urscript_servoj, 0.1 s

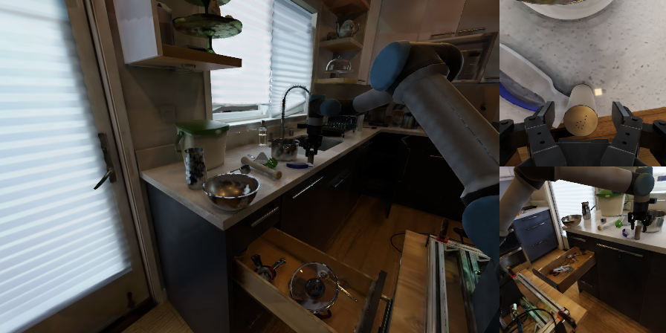R joints -220 -39 58 -109 -90 -30, 702 -410 67, 0 0 -100, -17 -98 0, 61. Camera 255 604 367, 62 -70 -34, -75 -66 1
servoj([-3.8362, -0.6842, 1.0090, -1.8964, -1.5694, -0.5211])
rq_move(72)

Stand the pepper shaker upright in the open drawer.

servoj([-3.8349, -0.6794, 1.0126, -1.9032, -1.5684, -0.5200])
